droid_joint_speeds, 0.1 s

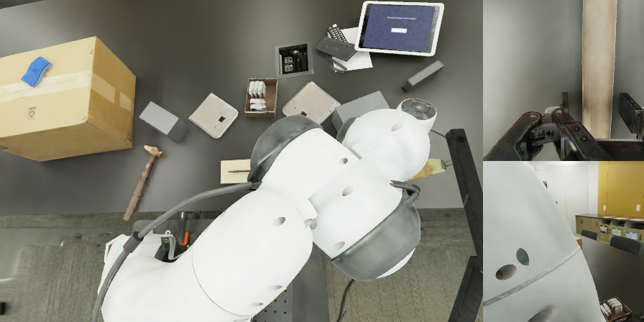R joints -49 61 -1 -94 -17 150 -50, 373 -493 22, -17 -5 -98, -26 97 0, 54. Camera 147 -203 954, 28 20 -94, 3 -98 -20

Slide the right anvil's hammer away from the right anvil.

[-0.01, 0.00, 0.01, 0.02, 0.00, -0.03, -0.01, 0.39]
